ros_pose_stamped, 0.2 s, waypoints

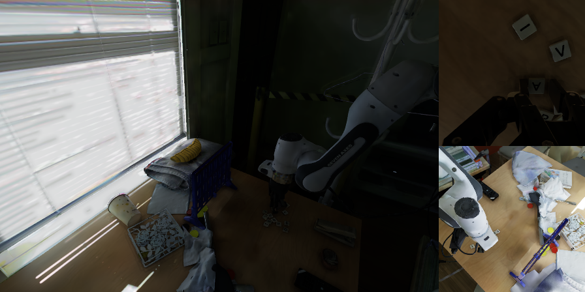R 553 -3 12, 0 -1 -100, -80 61 0, 31. Camera 302 610 697, 58 -61 -53, -71 -70 4
pose: {position: {x: 0.5528, y: -0.0033, z: 0.0124}, orientation: {x: 0.444, y: -0.896, z: 0.002, w: 0.004}}
gripper: {position: 0.0313}

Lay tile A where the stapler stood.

pose: {position: {x: 0.5511, y: -0.0038, z: 0.0100}, orientation: {x: 0.444, y: -0.896, z: 0.002, w: 0.002}}
